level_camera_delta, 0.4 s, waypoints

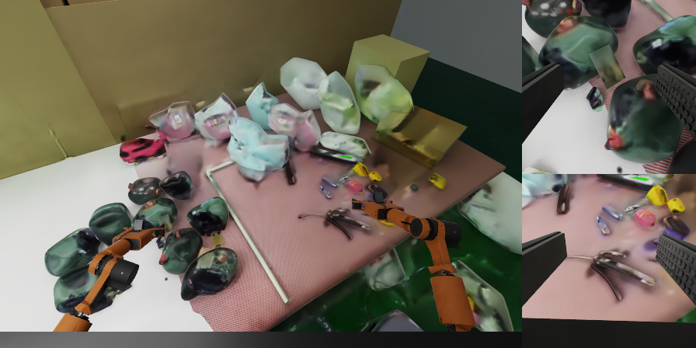R 389 751 569, -1 66 75, 100 0 2, 73. L -405 814 497, -3 68 74, 100 4 1, 73. Base. Head 0 47. Camera 1047, 0 73 69, 100 0 0

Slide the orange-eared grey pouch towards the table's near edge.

R500500500500500500500 L500500500500500500500 B520497488
